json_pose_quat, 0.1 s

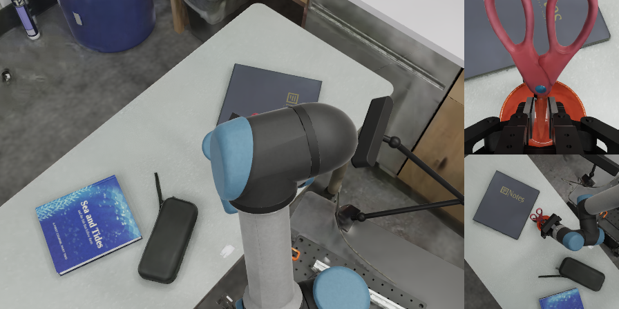R 383 -299 110, 0 -54 -84, -100 0 0, 13. Camera 51 342 1304, 26 -43 -86, -85 -52 0
{"arm": {"position": [0.383, -0.299, 0.110], "rotation": [0.199, 0.678, -0.678, 0.202], "gripper": 0.013}}

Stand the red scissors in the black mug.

{"arm": {"position": [0.383, -0.299, 0.107], "rotation": [0.198, 0.678, -0.679, 0.202], "gripper": 0.000}}
